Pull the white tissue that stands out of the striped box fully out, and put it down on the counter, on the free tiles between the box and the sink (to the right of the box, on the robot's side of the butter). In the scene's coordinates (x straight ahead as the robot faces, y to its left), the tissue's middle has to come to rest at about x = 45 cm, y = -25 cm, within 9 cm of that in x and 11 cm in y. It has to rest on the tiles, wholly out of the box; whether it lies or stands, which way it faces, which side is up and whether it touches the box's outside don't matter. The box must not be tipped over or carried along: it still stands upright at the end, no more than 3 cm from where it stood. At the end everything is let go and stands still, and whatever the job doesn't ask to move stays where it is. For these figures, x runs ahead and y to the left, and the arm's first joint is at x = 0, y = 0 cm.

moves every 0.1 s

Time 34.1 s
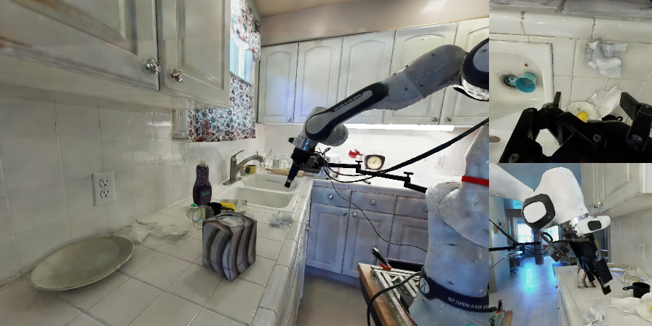C509 R546559468468594511469500405084e642461376

hold
hold
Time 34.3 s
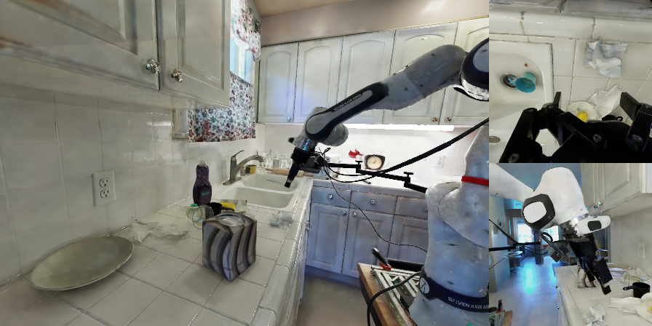C509 R546559467468594511469500405084e642461376

hold
hold
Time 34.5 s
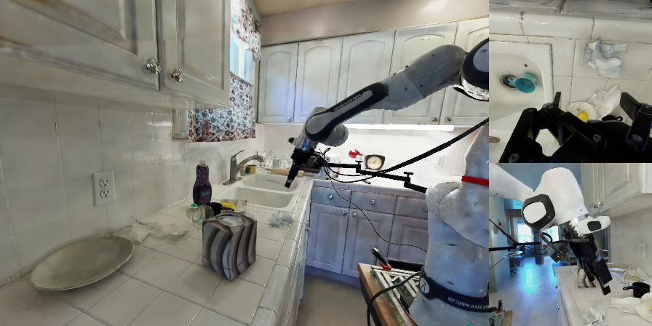C509 R546559467468594511469500405084e642461376

hold
hold
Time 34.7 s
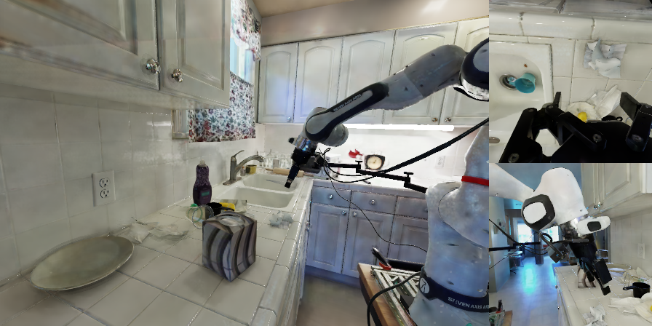C509 R546559467468594510469500405084e642461376

hold
hold
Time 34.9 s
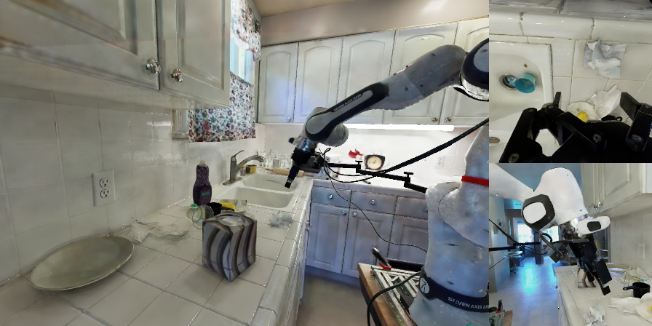C509 R546559467468594510469500405084e642461376

done
